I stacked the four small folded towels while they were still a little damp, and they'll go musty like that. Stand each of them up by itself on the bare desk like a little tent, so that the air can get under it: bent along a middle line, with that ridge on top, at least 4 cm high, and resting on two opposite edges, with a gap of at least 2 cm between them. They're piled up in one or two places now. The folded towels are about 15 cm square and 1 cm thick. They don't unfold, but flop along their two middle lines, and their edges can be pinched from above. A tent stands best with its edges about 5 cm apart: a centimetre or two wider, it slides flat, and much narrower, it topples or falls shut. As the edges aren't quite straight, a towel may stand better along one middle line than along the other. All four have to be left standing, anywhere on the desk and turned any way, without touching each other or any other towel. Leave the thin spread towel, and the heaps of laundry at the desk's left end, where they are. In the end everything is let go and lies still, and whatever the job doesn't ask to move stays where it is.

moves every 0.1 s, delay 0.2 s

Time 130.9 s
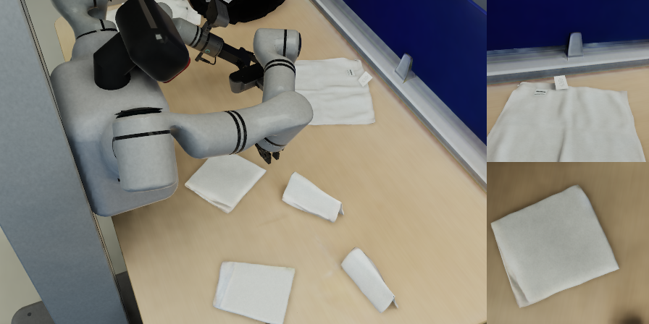C547 R518739472500600500581501559020e516662420 L514737556582556511514498401065e415701507

R477515498501495500500
R476515498501495501500
R473518497500494500500e496507500
R466521497500492501500e495506502
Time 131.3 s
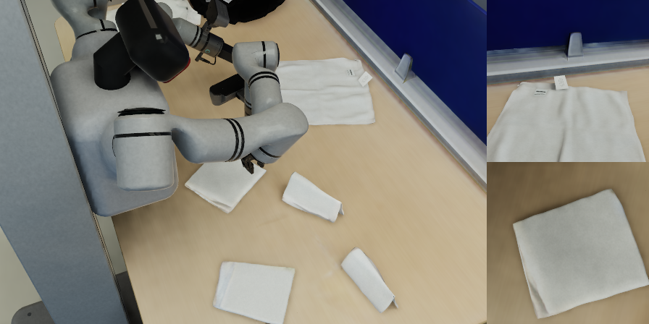C547 R508746470500600500576500565027e514667418 L514737556582556511514498401065e415701507

R477513499500495501500
R477513498500495501500
R472517498501494500500
R466519497501493501500
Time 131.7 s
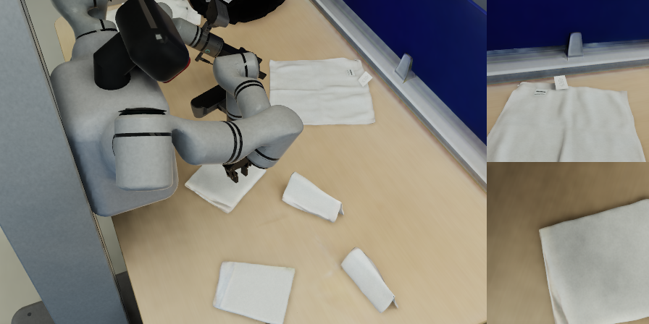C547 R499752468500600499571500571027e512670419 L514737556582556511514498401065e415701507

R475514499500495501500e497499506
R480511499500496500500e499494508
R485509500501496500500
R485509499501496500500
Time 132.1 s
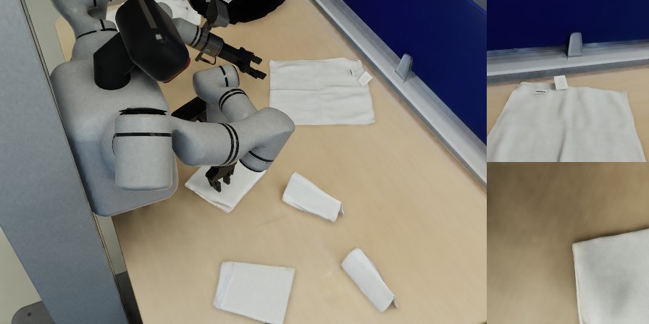C547 R488759467500600499565500576027e510673420 L514737556582556511514498401065e415701507

R485508500500497500500
R487507500e498494508
R490506501500498501500e501491507
R494503501
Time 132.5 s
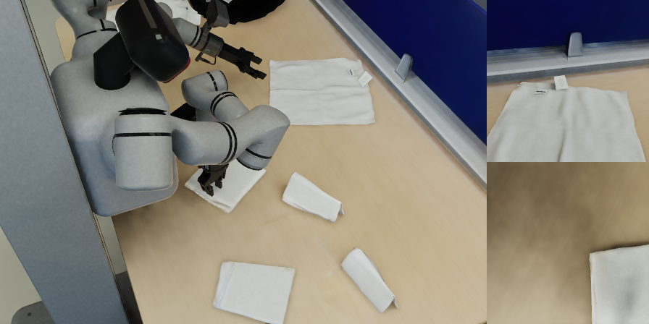C547 R483762466501600499562500579027e508673421 L514737556582556511514498401065e415701507

R496503500501499500500
R493504500501498500500
R491504500e499493507
R492503501e500490509
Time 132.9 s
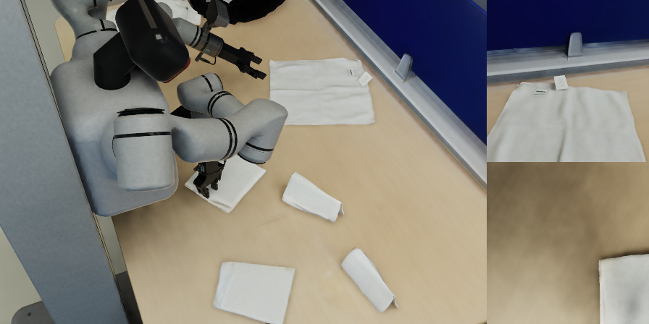C547 R481764466501600500560500580027e508671423 L514737556582556511514498401065e415701507

R498501502
hold
hold
hold
